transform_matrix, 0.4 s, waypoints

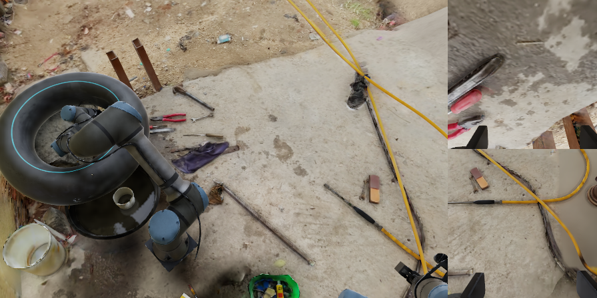R 379 -385 557, 50 -1 -87, 0 -100 1, 88. L 206 1081 115, 59 14 -79, -23 97 0, 88. Camera -149 -153 1523, 39 40 -83, 72 -70 0
right matrix: 0.869 0.003 0.495 0.379 0.008 -1.000 -0.009 -0.385 0.495 0.011 -0.869 0.557; gripper: 0.088
left matrix: -0.772 -0.232 0.591 0.206 -0.187 0.973 0.138 1.081 -0.607 -0.004 -0.795 0.115; gripper: 0.088

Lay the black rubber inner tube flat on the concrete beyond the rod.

left matrix: -0.769 -0.219 0.601 0.222 -0.174 0.976 0.133 1.074 -0.616 -0.002 -0.788 0.101
